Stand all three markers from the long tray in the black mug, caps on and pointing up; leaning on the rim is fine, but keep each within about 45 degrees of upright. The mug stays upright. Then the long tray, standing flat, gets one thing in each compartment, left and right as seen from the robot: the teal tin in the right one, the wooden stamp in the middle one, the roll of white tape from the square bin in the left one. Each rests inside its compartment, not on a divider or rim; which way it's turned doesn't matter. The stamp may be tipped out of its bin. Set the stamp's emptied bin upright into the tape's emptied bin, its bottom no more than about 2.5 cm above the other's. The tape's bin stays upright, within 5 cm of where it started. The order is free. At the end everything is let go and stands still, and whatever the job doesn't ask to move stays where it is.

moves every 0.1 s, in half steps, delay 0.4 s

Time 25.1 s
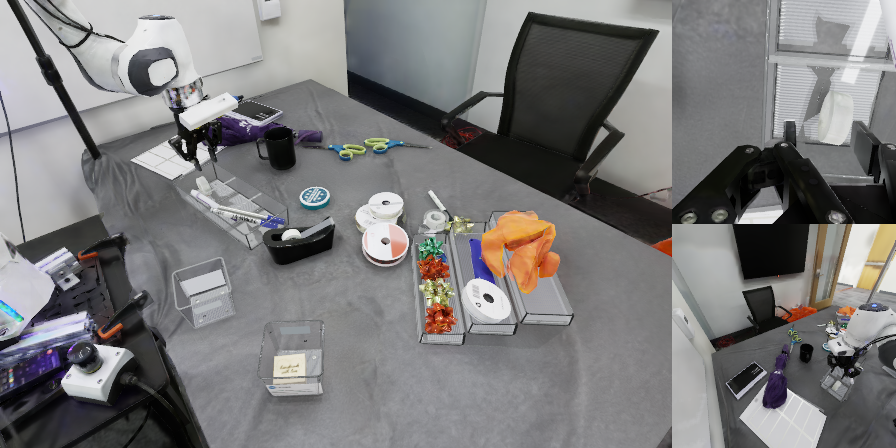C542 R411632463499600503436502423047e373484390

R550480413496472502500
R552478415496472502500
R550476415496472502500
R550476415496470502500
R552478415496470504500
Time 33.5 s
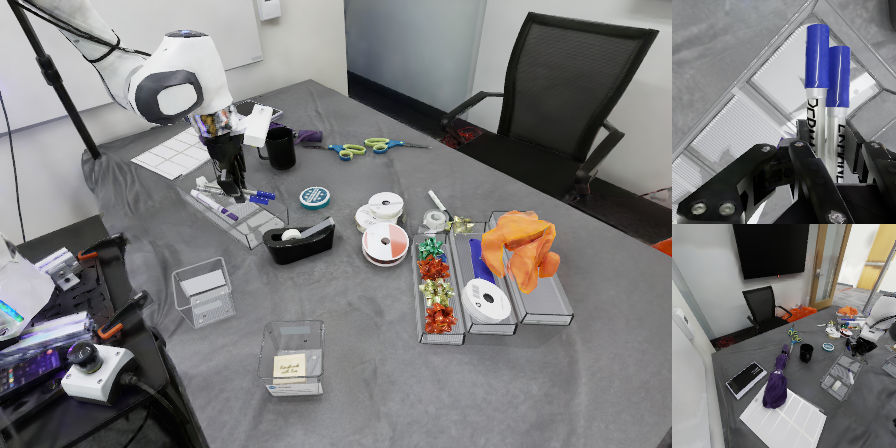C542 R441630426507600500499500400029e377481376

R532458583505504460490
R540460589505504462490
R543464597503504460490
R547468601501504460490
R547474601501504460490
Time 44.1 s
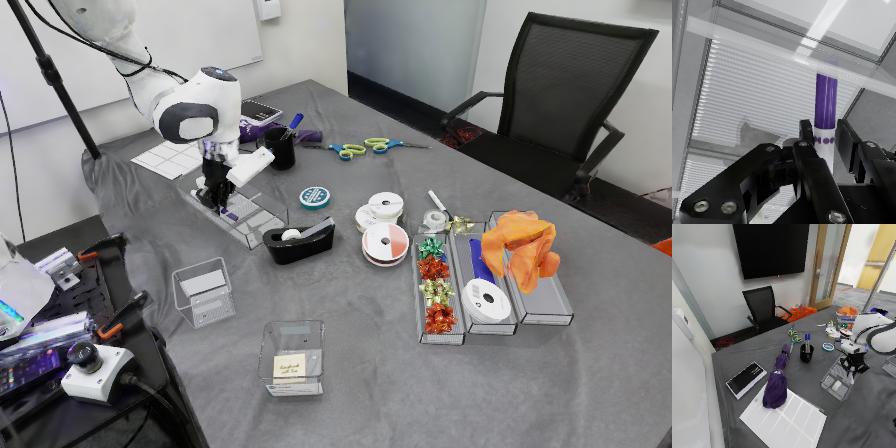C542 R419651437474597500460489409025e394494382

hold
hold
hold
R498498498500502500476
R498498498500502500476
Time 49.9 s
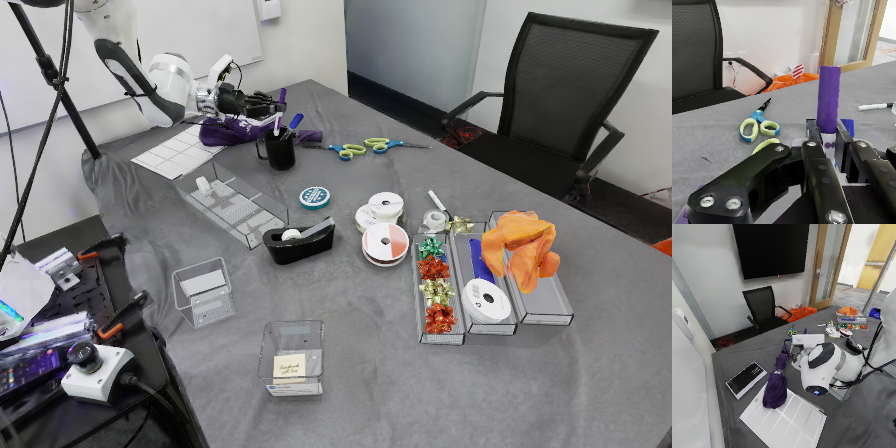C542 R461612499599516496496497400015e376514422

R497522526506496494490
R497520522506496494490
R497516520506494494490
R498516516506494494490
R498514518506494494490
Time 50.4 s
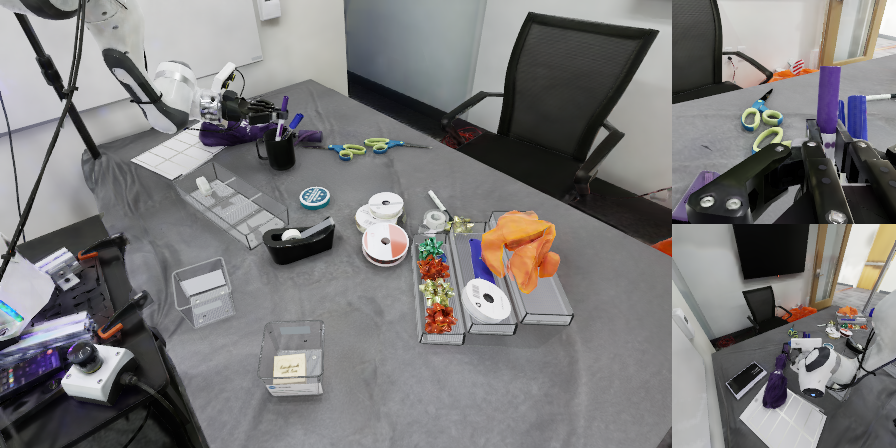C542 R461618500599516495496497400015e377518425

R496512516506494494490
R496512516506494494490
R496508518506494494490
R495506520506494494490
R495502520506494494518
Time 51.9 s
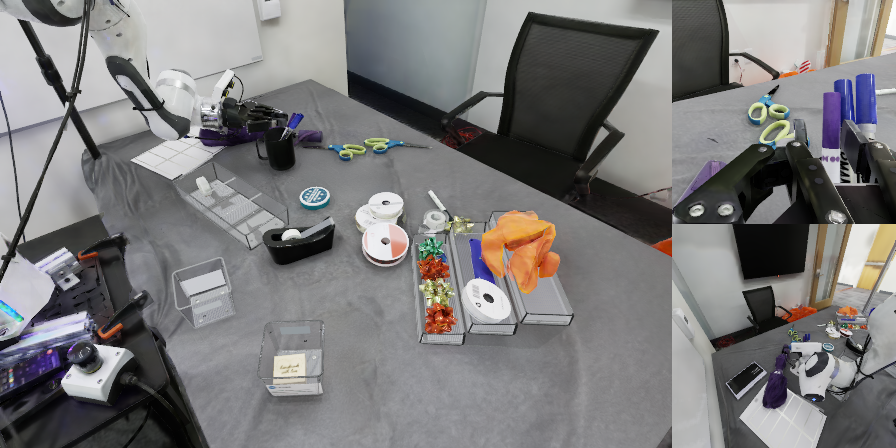C542 R460622501599515498498500400033e377521426

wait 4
R472480497
R444460498
R433448474500502510500
R427440446501504522500
R440442430501504526500
R460450407501504534500
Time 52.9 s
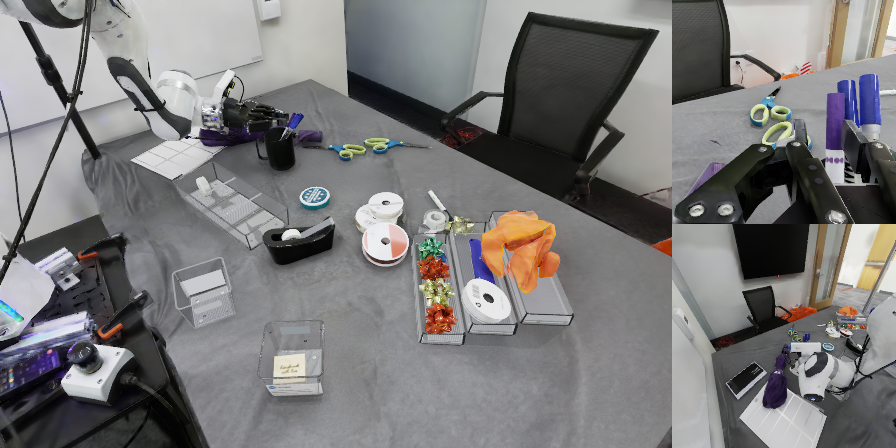C542 R460622502599514498498500400033e376521426

R477464389501504542500
R487476388501504544500
R495480380503504548500
R497484380501504550500
R493486398501504544500
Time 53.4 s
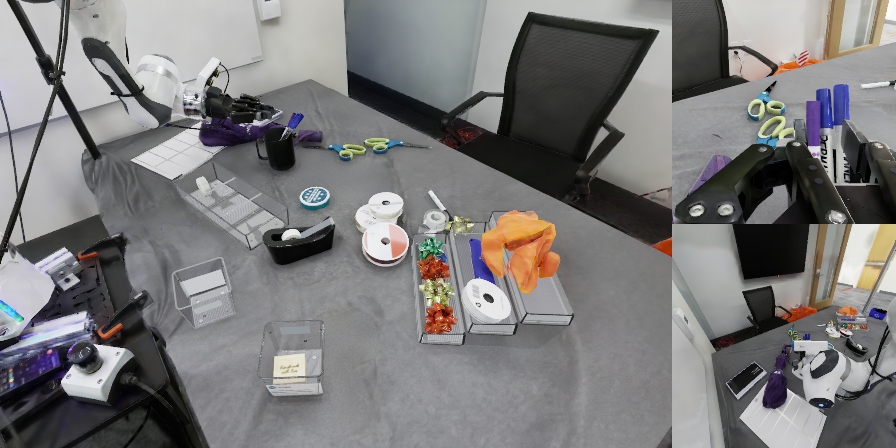C542 R452615497598522497497502400033e374510421

R503492402501504546540
R509500406501502550540
R508502420501502544540
R522506423503502544540
R530512427503502544535
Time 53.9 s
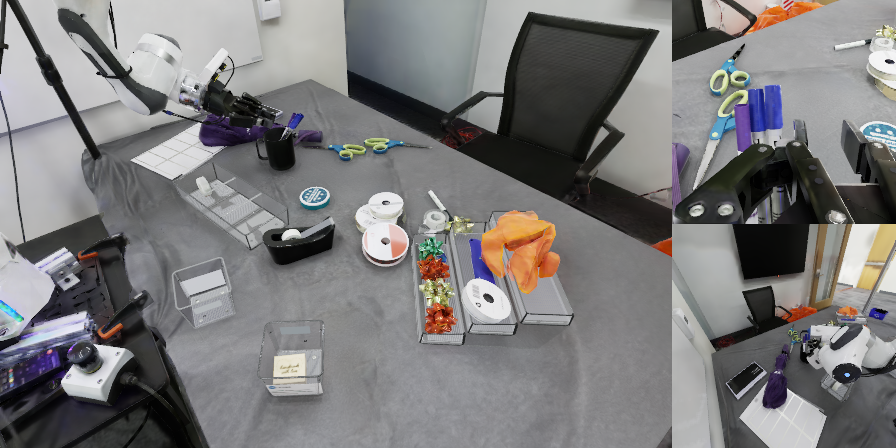C542 R455613480589545495492504400034e376496407

R528516437503500542526
R536518439505500542517
R542520443505500544508
R541516453505500540500
R549520457507500542500
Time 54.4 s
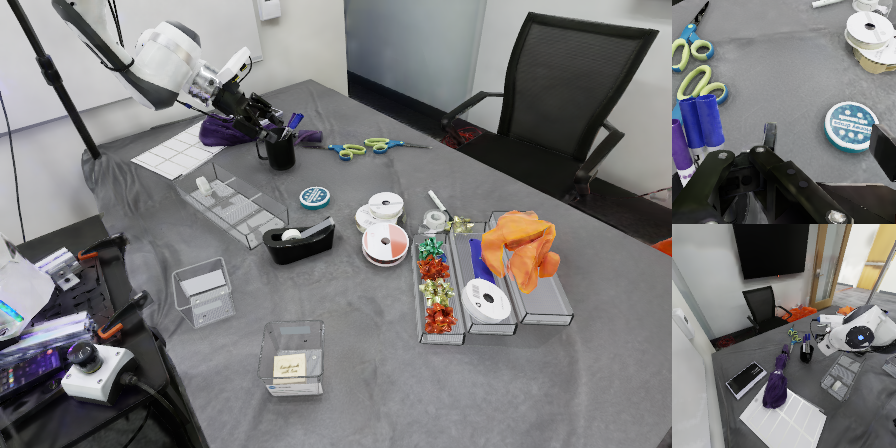C542 R462616467575565493488503401076e379491396

R553528461509500544500
R545530471509498540500
R545544479511498544500
R538552487511498546500
R526542499511498538500
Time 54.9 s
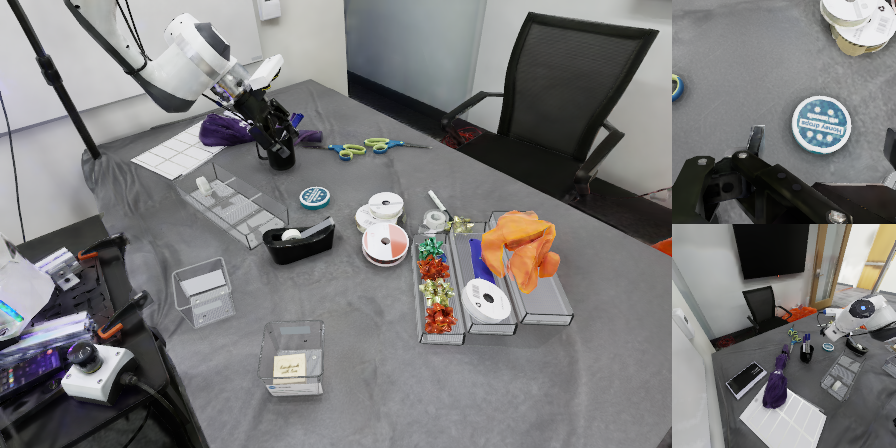C542 R472620455557582491483501401088e386491389

R520546509511498534500
R510546512509498532500
R502544514507498532500
R502536514505498528500
R502530514505500524500
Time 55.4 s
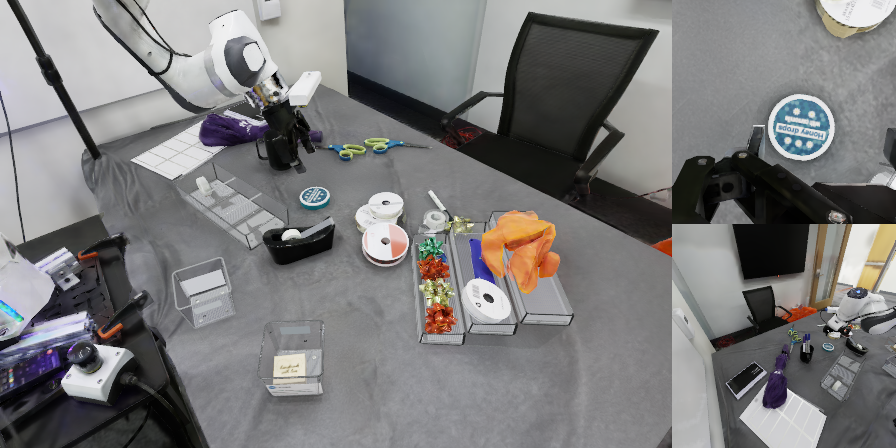C542 R480628447535594493481500402088e395496384

R502522514505500520500
R500518514506498518500
R498514512506498516500
R498512512504498516500
R498512510504498516500
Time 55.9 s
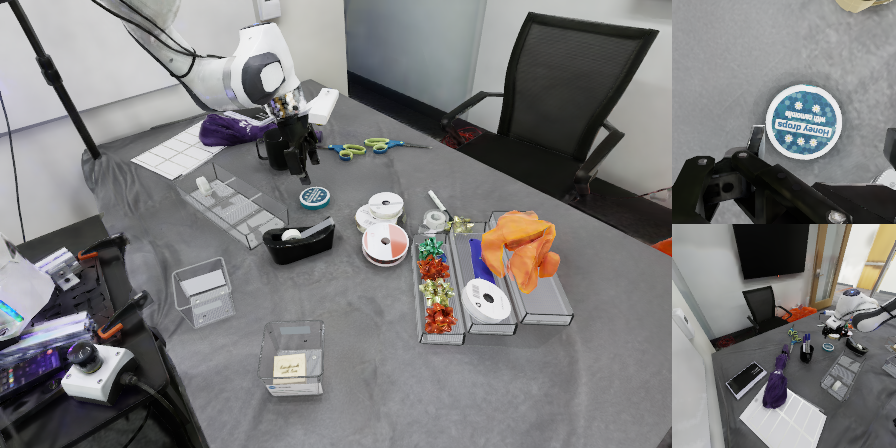C542 R480636447519598495479500402088e403503382

R500506512504498514500
R500502512504498510500
R500496510504498506500
R498492510504496506500
R498490510504496506500
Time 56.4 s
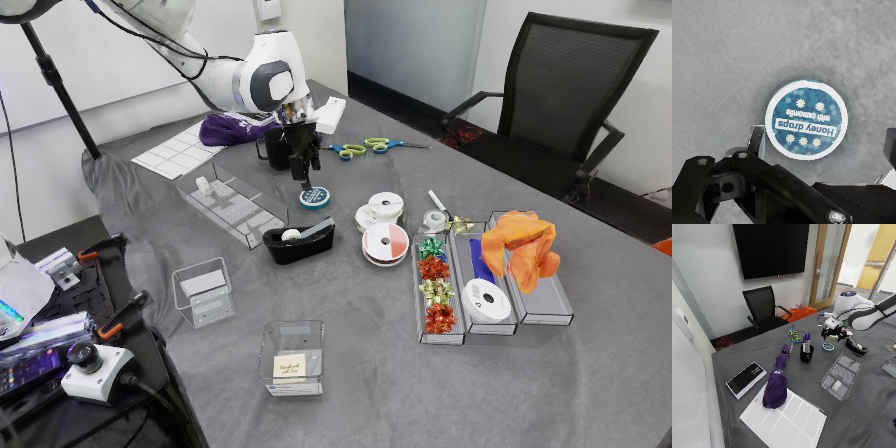C542 R480640447512599496478499402088e406507381

R498490508504496506500
R498492506
R498496504
R498498502
hold
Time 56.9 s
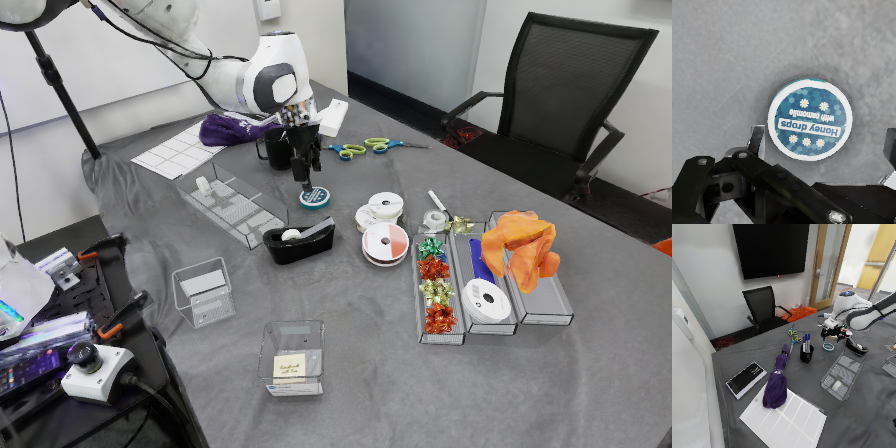C542 R480641448509600497479499402088e408508381

hold
hold
hold
R504520502500494498500
R508538506500486498500
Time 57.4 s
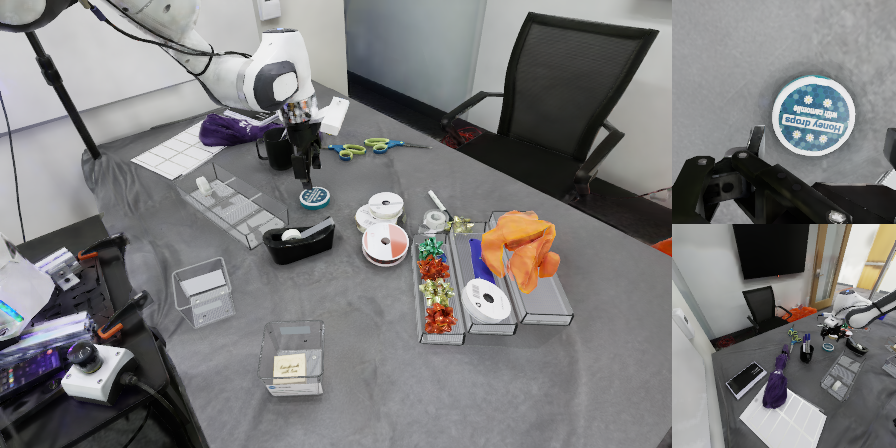C542 R480640449508600498480500402088e408508380

R510552506500484498500
R512560506500486496500
R514546506500490494500
R518542506500492492500
R518534506500494492500
R518532506500496490500
R518524506500496490500
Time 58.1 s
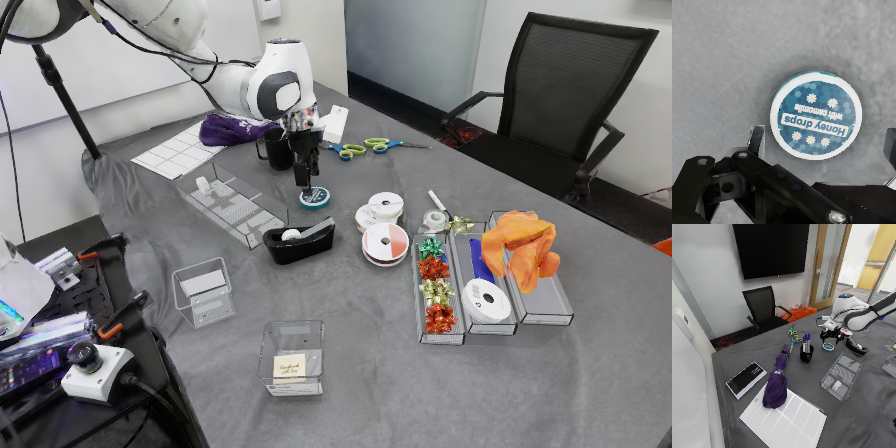C542 R479645449505600498485499401088e410511380

R516522506500496490500
R514520506500496490500
R512520504500496490500
R512518502500496490500
R510518502502498490500
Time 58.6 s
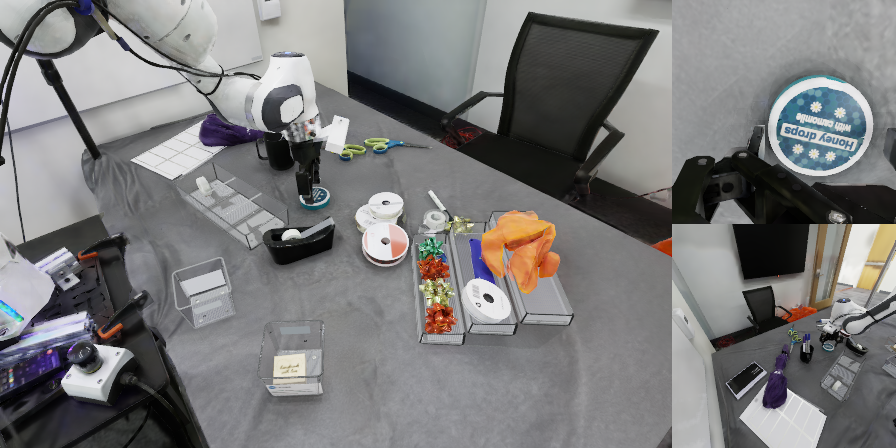C542 R479652449504600498486499401088e412515381

R510516502502498490500
R510514502500498490500
R510510502500498490500
R510506504500498490500
R512504504500498490500
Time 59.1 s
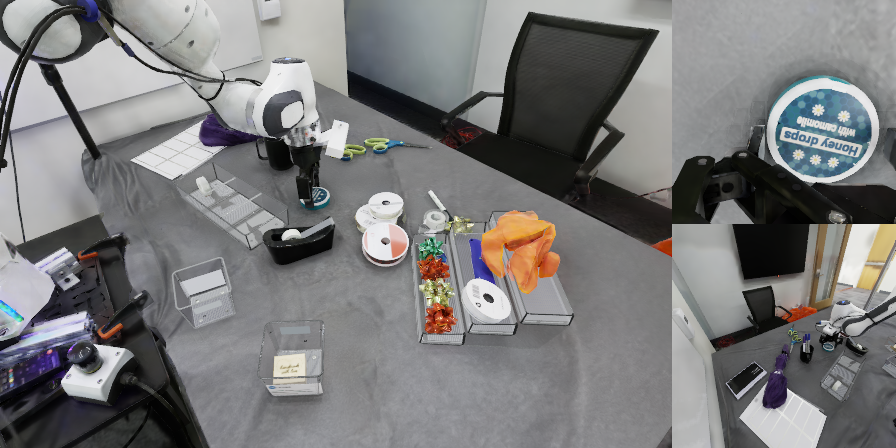C542 R479655449504600498487499401088e413517382

R512502504500498490500
R512502504500498490500
R508502504500500492500
R504502502500502494500
hold
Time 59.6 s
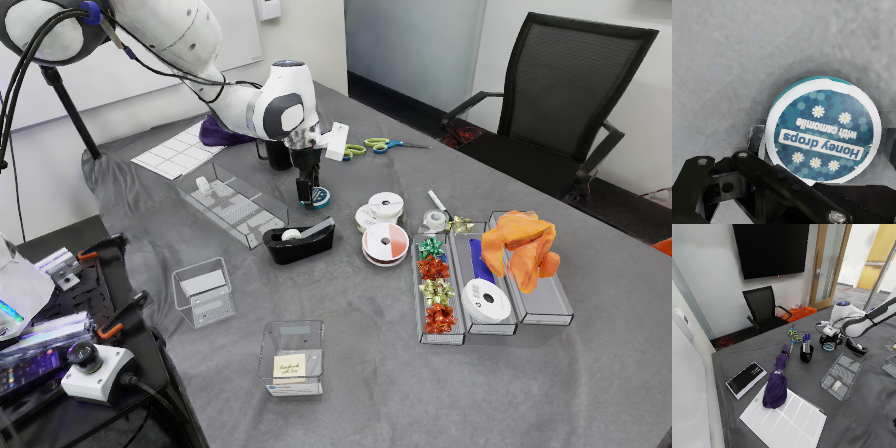C542 R479656449504600499487499401088e413518382

hold
R496500496
R496500496
R496498498
R498498498
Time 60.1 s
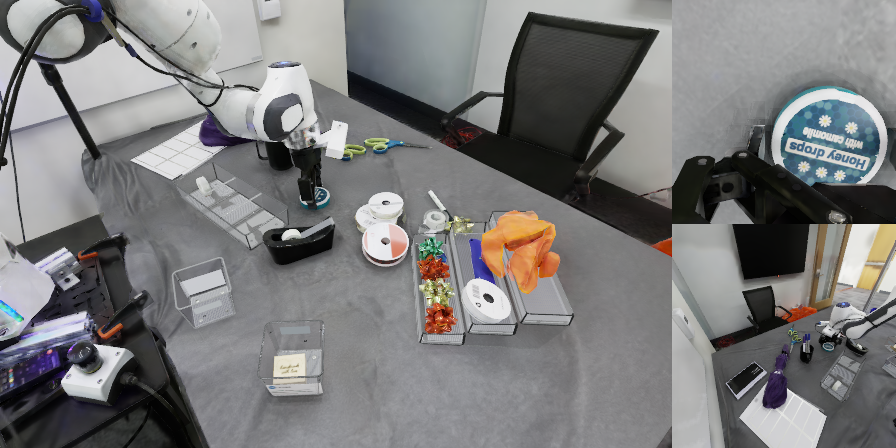C542 R481656450509600499488500401088e413518383

R498496498
R500496498
R500496498
R500496498500500500460
R500496498500500500460
R500496498500500500460
R500496498500500500460
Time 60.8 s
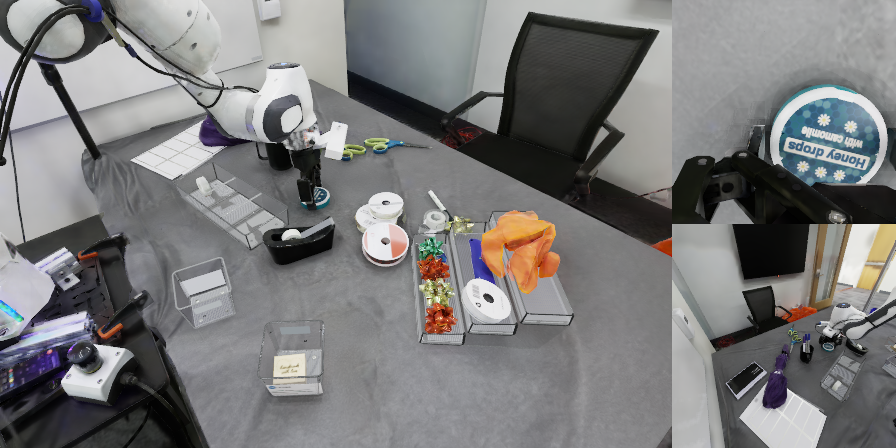C542 R480656449509600499488500401088e413518383

R498496498500500500460
R498496498500500500460
hold
hold
hold
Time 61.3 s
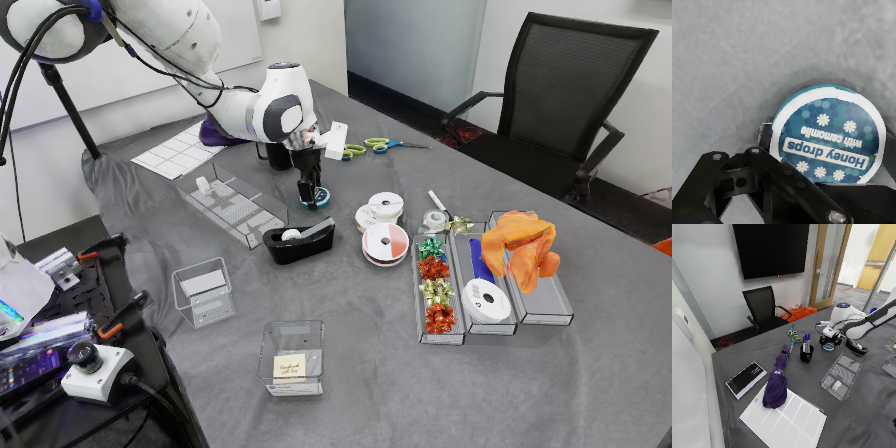C542 R480656449509600499488500401077e413518383

hold
R498470500
R496440498
R496406498
R494380496
R472364481
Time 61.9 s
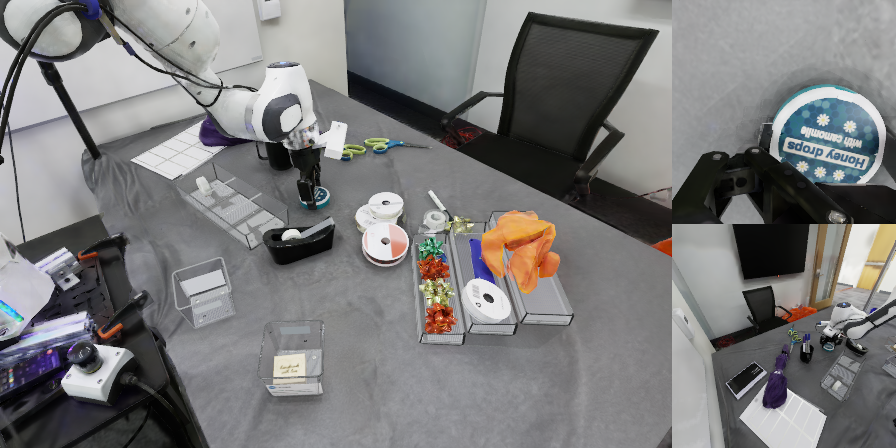C542 R480656449509600499488500401077e412516383

R453358469496500506490
R429394450496500508490
R412432436496498508490
R402466427496498508490
R421486444498498508490
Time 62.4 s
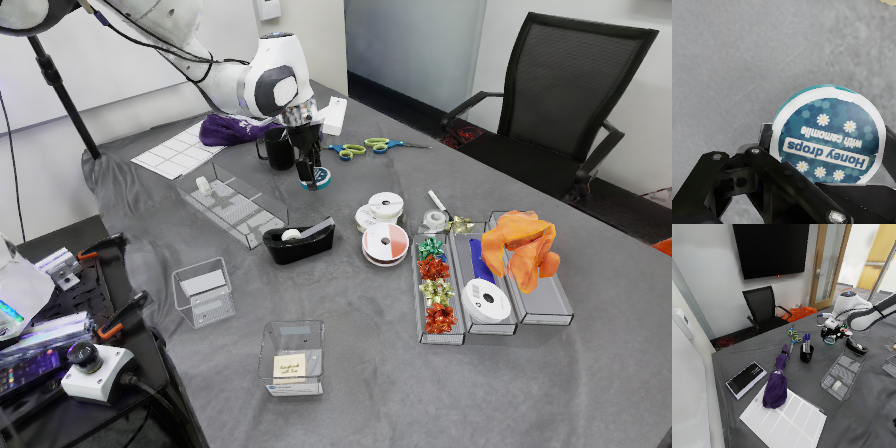C542 R482641450512599501487502401077e408509380

R423492450500498506490
R425492452
R419492450
R433490458
R431492456
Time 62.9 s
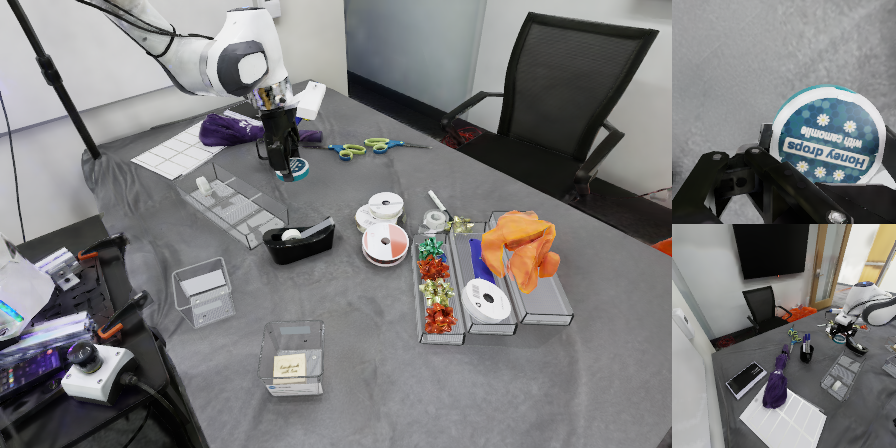C542 R470628441511599498486499401077e397494374

R429494454
R435496458
R445512465
R459526473
R476546485
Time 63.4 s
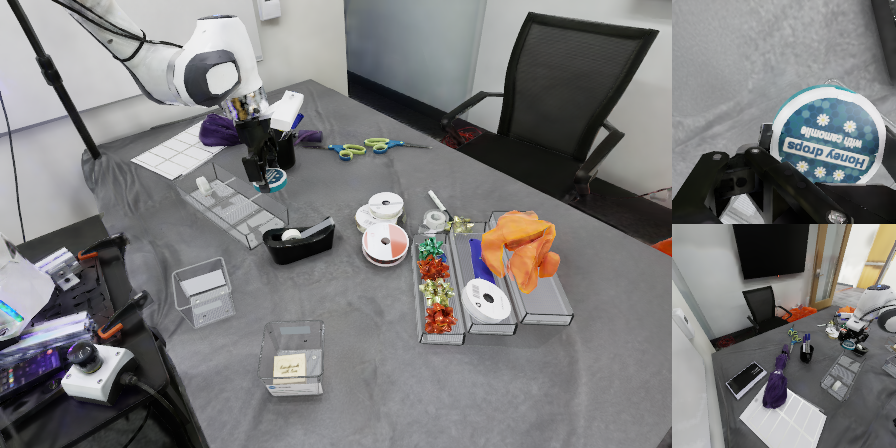C542 R456629431509600497486499401077e389487371

R494562494
R504566504
R508570514
R509568520
R515564522
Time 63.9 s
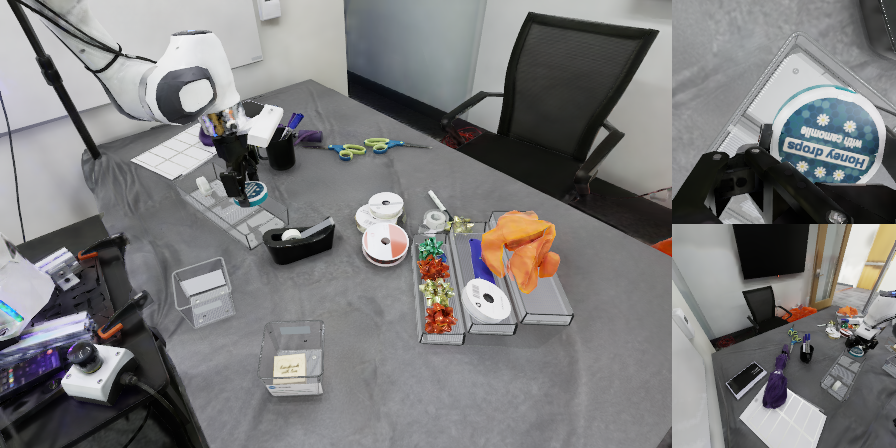C542 R446633424509600498486499401077e385484370

R519558523
R521554521
R523548521
R524536519
R522532519
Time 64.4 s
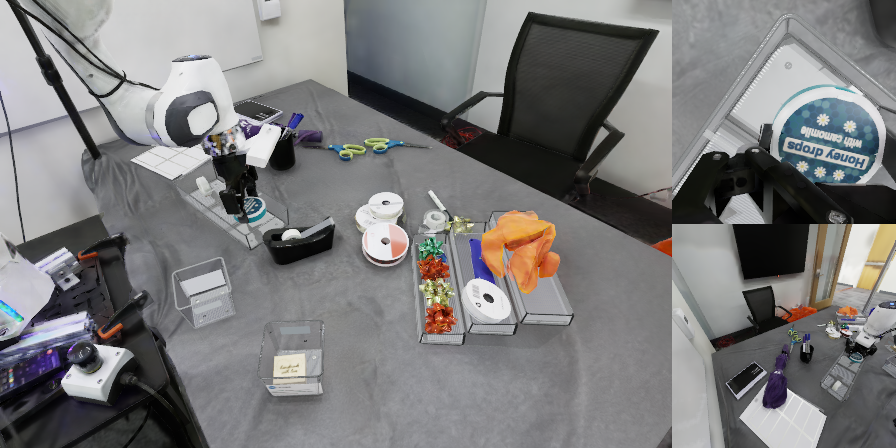C542 R444642422509600498487499401077e390488371

R520530519
R520530517
R518530516
R520530517
R520530517
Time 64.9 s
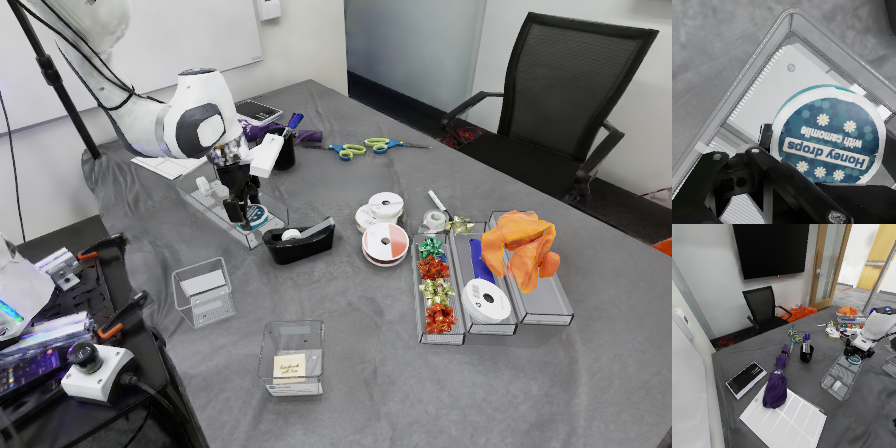C542 R445648423508600498486499401077e395492373

R520526517
R520522517
R520518517500500500514
R522516515500500498510
R518514512500500500510
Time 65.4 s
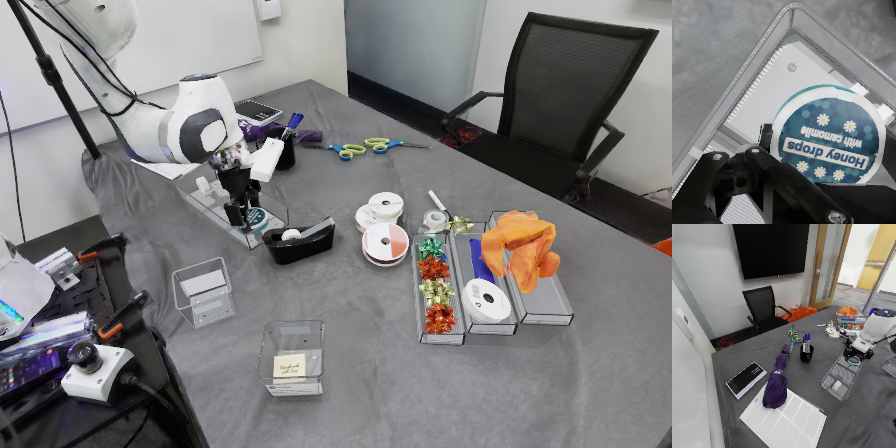C542 R444651423508600498486499401077e396494375

R512512508
R506508504
hold
hold
R496496496
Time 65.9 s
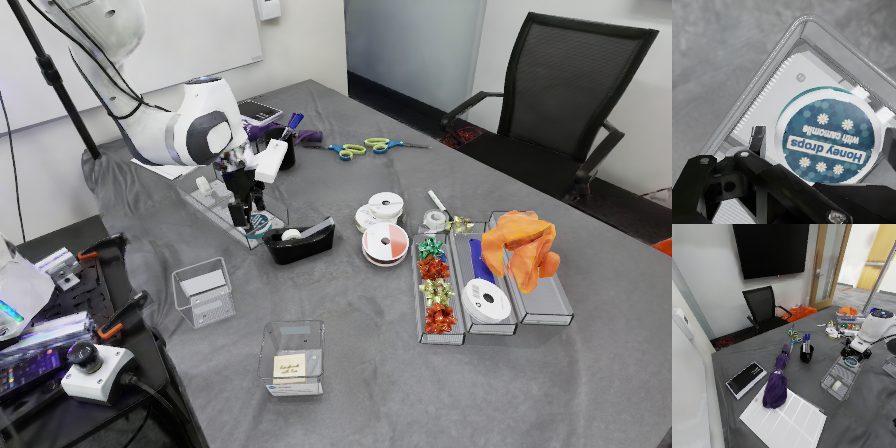C542 R446653424509600499486500401087e398496376

R496496496
R496494496
R496494496
R496494496
R496494496
R496494496
R496494496
R496496496
R496494496
R498494498
R498496498
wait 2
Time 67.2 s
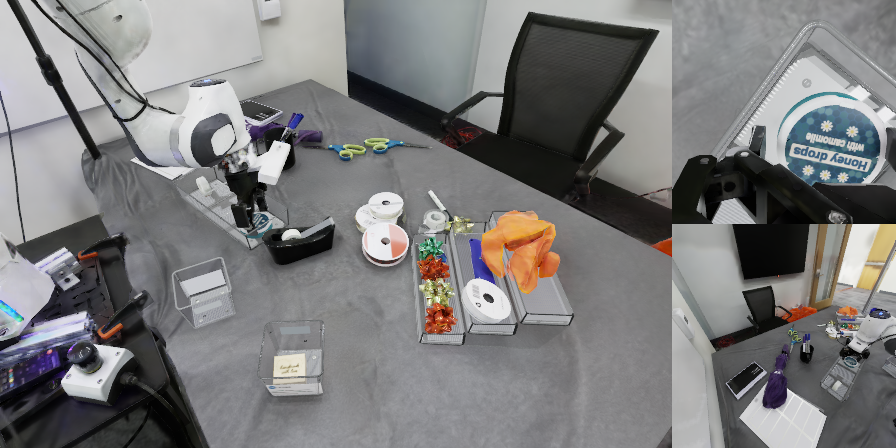C542 R447654425508600499486500401087e399497376

hold
hold
hold
R500464500
R498428500
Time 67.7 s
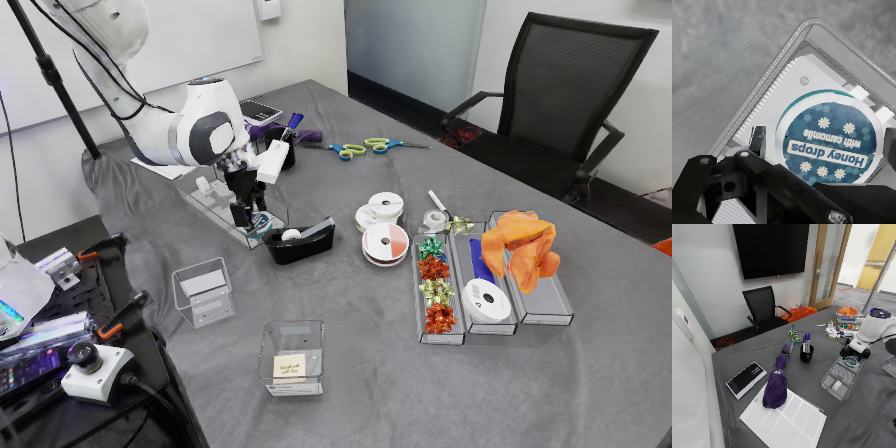C542 R447653425508600498486499401087e398496376

R500384494502502500500
R502352488
R517360450504514502460
R528380417506526508460
R537422395510532512460
R541458391512534512461
R539484405512532512470
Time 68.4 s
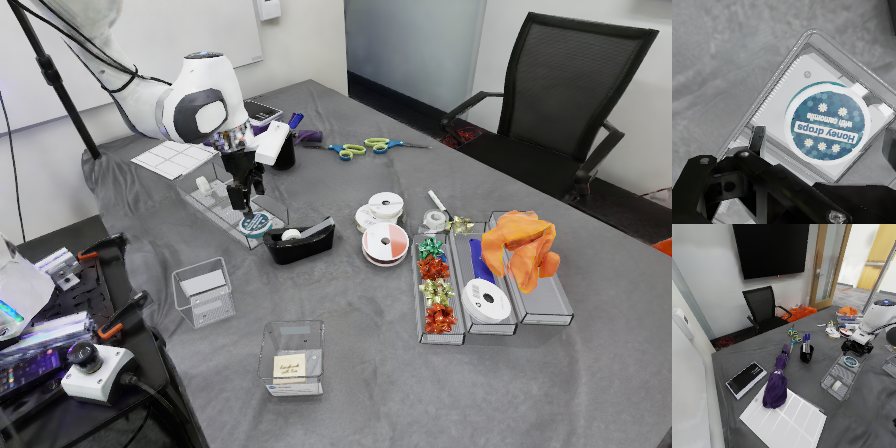C542 R447639426506600500484501401085e391489371

R538494415512530514480
R540496423514532514489
R544492431514530514500
R550490429514532512500
R554490427514532514500
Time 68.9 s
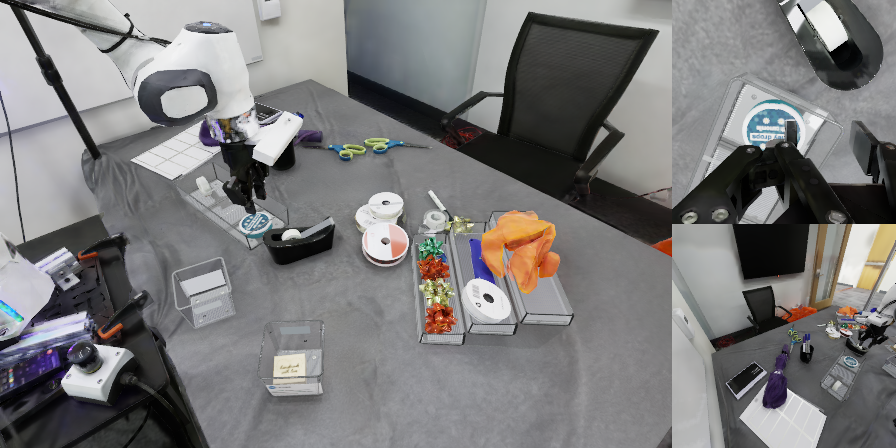C542 R453626408499600505465505406040e380481363

R554494431514532514500
R558496428516532514500
R562500424516534514500
R560502426516532514500
R562504422518532516500
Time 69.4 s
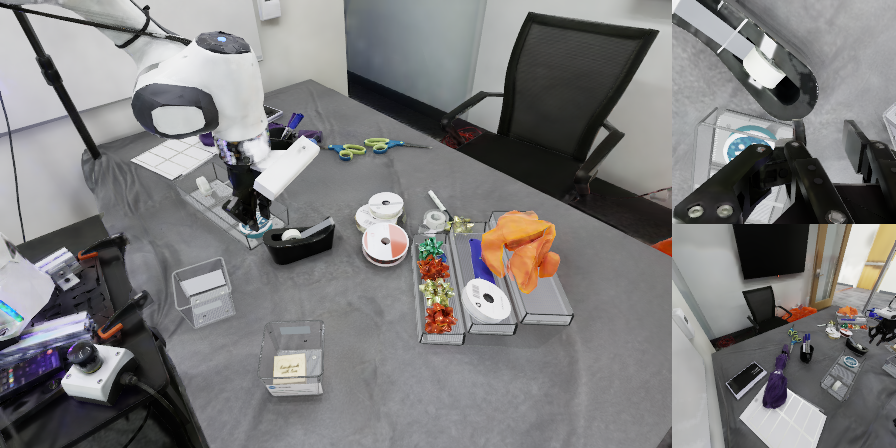C542 R458624392492599513447507416034e380481357

R562504422518534516500
R562506424518532516500
R564506420516534514500
R566506418516534516500
R564508420516534516500
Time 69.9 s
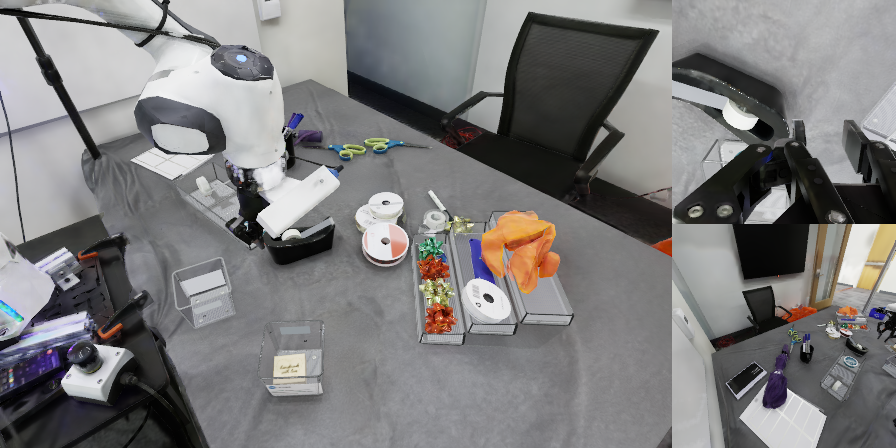C542 R465622377487597522430507429034e383483351

R564508416516536516500
R564510412516538516500
R562510414514538518500
R562510412514538518500
R564510410513540520500
